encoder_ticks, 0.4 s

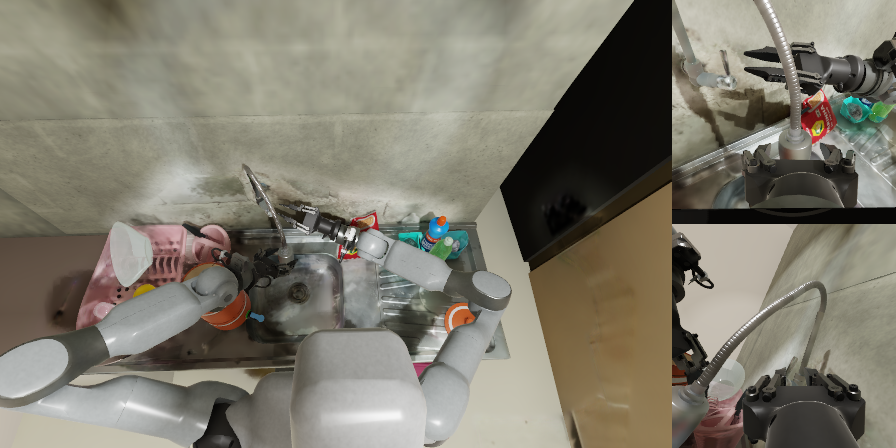R joints 10 48 -60 93 53 25 -6, 564 134 483, 34 93 17, 84 -38 40, 29. L joints 84 35 -44 -131 -120 11 -10, 446 123 399, 58 -49 -64, -56 -82 12, 78. Camera 31 -9 1378, 47 -3 -88, -4 -100 1
2165,2596,1360,3111,2650,2335,1974,29,3002,2449,1542,555,688,2170,1934,78

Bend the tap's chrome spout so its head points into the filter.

2165,2596,1360,3111,2650,2335,1974,29,3009,2452,1539,557,688,2166,1932,36
